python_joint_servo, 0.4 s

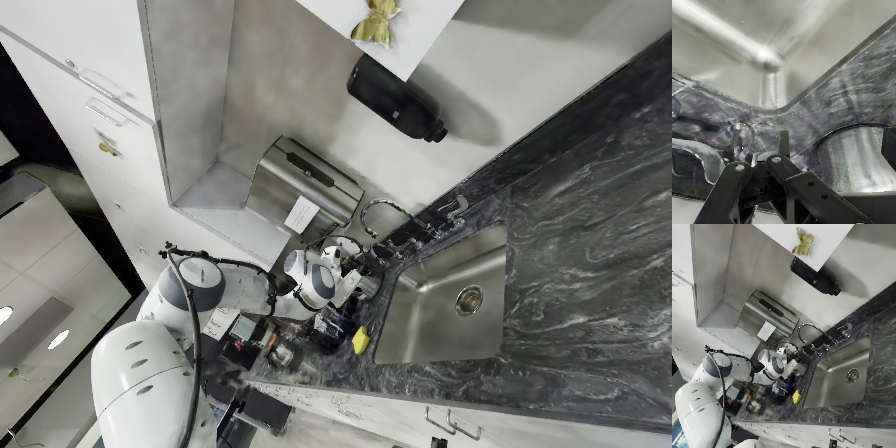R joints 32 36 3 -106 9 173 -14, 634 435 138, 41 34 -85, -61 79 2, 70. Camera 125 -446 484, 59 79 -13, 36 -41 -84
arm.servo_j([0.561, 0.627, 0.053, -1.850, 0.157, 3.026, -0.237])
arm.gripper.move(0.070)

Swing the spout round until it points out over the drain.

arm.servo_j([0.091, 0.643, 0.397, -2.027, 0.119, 3.505, -0.397])
